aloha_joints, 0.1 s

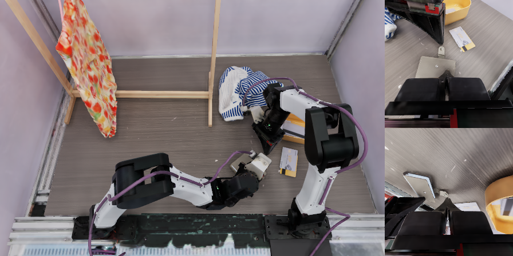R joints 9 108 69 -58 -14 -30, 260 -237 36, -16 23 -96, 59 -76 -29, 0. L joints -80 121 63 28 -32 -18, 168 -187 39, 64 -63 -43, -69 -72 3, 0. Camera -172 0 960, 50 2 -87, 0 -100 -3
[-1.397, 2.108, 1.097, 0.483, -0.560, -0.320, 0.00, 0.150, 1.882, 1.199, -1.014, -0.250, -0.517, 0.00]

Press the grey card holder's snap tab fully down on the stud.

[-1.394, 2.109, 1.090, 0.444, -0.554, -0.324, 0.00, 0.143, 1.916, 1.180, -0.960, -0.229, -0.534, 0.00]
